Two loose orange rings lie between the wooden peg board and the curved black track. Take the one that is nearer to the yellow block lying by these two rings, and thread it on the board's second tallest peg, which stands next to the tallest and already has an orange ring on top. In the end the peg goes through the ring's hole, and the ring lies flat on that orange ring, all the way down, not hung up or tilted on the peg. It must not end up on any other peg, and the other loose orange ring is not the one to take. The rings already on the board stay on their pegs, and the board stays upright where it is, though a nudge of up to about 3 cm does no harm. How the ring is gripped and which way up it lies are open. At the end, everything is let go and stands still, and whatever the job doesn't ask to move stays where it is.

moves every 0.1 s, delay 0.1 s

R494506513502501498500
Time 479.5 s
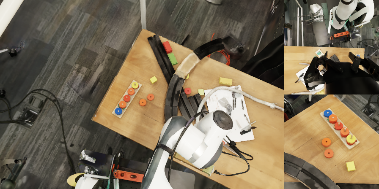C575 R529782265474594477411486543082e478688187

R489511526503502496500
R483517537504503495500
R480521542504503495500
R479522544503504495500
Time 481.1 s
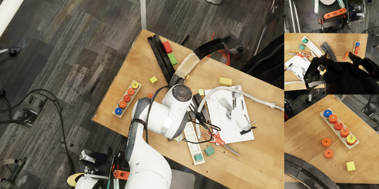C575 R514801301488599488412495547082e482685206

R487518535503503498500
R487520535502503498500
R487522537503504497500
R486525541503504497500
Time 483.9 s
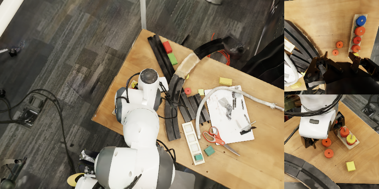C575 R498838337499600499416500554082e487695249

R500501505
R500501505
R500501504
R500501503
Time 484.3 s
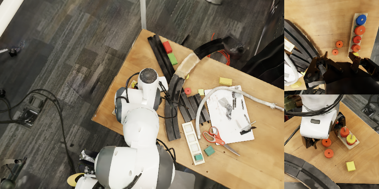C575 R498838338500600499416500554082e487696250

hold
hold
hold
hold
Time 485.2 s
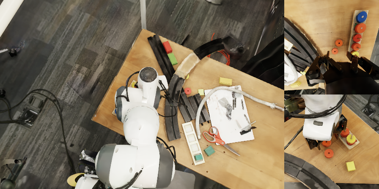C575 R499839340500600500416500555064e487697252

R512522506500499500495
R509522504
R507519502
R507516502
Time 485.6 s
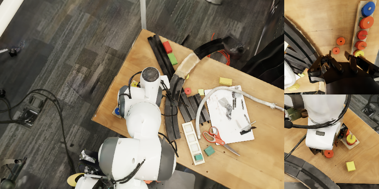C575 R501845342500600500417500555054e489700257

R507510502
R507508501
R506507501
R506507500
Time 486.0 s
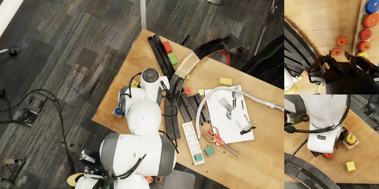C575 R501849342500600500417500555054e489702259

R506507500
R506507500
R506506500
R506504500
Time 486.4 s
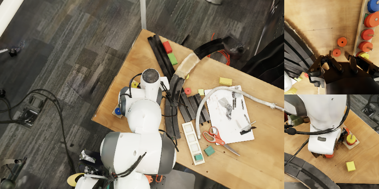C575 R501851342500600500417500555054e489703260

R506502500
R506501500
R506500499
R506500499
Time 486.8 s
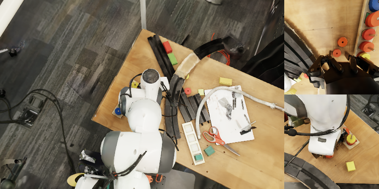C575 R502851342500600500417500555054e489704261

R504500499
hold
hold
hold
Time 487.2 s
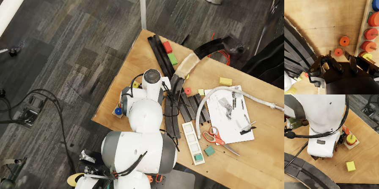C575 R503851342500600500416500554054e490704261

hold
hold
R499500500500500500460
R499500500500500500460
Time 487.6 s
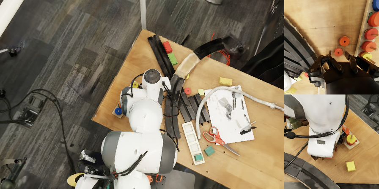C575 R503851342500600500416500554053e490704261

R499500500500500500460
R499500500500500500460
R499500500500500500465
R499500500500500500465
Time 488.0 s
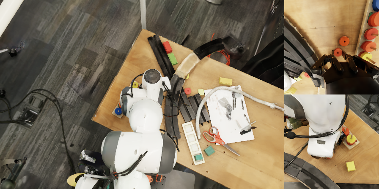C575 R503851342500600500416500554034e490704261

R499500500500500500465
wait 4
R498491500
R497481500
R489464502
R481448503
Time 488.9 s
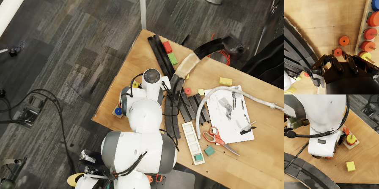C575 R503850343500600501415500553034e489703260

R467443503
R456443502
R451456502498502501490
R453471500497503500490
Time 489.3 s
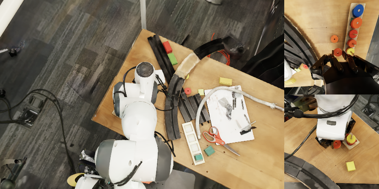C575 R494837347500600502414499552034e486699255

R461482499497503500490
R476490497497503500490
R483496498497503500490
R488500498497503499490
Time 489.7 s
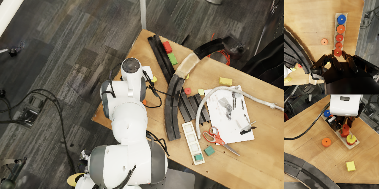C575 R481833349499600503414498551034e482697252

R488503499497503499490
R489503499497503499490
R493506499497503499490
R497507499497503499490
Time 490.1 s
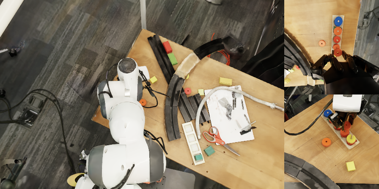C575 R477833349499600502414498552034e481697253

R500509500497503499490
R501507500498503499490
R501507501498503499490
R501507501499503499490
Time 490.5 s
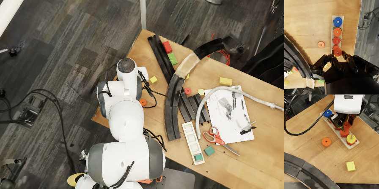C575 R476836349499600501415499552034e481698255

R501505501
R501504502
R501502502
R502501503
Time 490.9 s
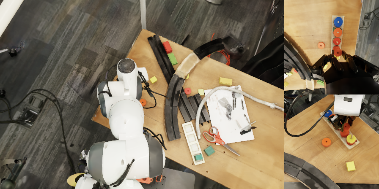C575 R476838348499600500415499552034e481699256

R502500503
R502500503
R502500502
R502500502
R501500502
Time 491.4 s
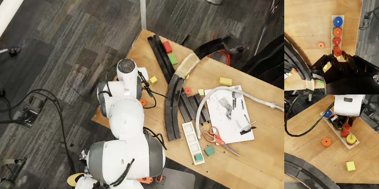C575 R476838349499600500415499553034e481699256

hold
hold
hold
hold
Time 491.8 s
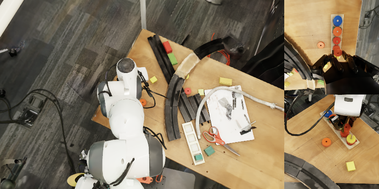C575 R477838349500600500416500554034e481700256

hold
R500500499
R500501498
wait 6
R500501499
hold
R500502500
R500503500
R500503500
R500504501
R500505501
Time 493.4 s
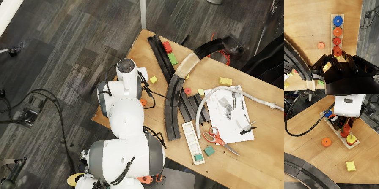C575 R477839349500600500416500554035e481700257

R500507502
R500508502
R500509502
R500509502
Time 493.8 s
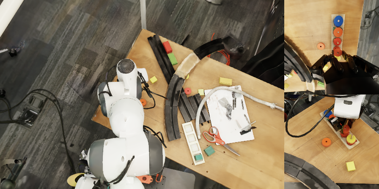C575 R477841348500600499416500554035e481701258

R500508501
R501506501
R501504501
R501502501
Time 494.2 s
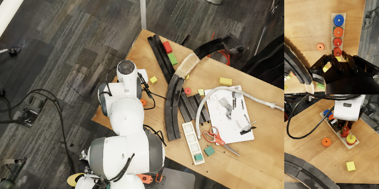C575 R476843348500600499416500554035e481702259

hold
hold
hold
hold
hold
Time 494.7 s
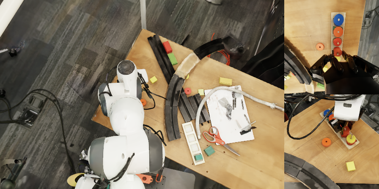C575 R476843349500600500416500554035e481702259

hold
hold
R501501499500500500523
R501501499500500500523
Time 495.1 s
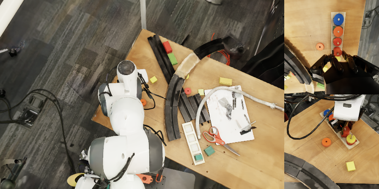C575 R477843349500600500416500554035e481702259

R501501499499500500523
R500500500500499500516
R499498501500499500507
R498497502
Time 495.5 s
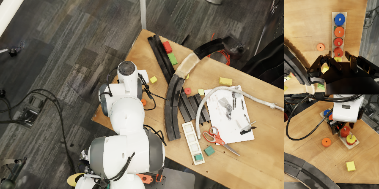C575 R477844348500600500416500554058e481702259

R498497501
R498497501
R499497502
R499497502
R500497501
R500498500
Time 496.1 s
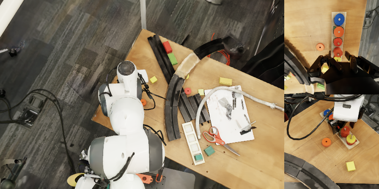C575 R477844349500600500416500554057e481702259

R500493498500500500506
R500488496500500500506
R500472496499500500507
R500459495
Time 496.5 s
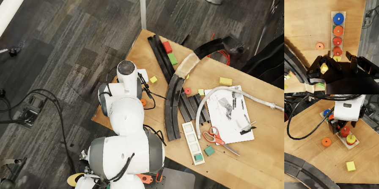C575 R477842350500600501416499554063e481701258

R500452493
R499450492
R499460491
R498472491
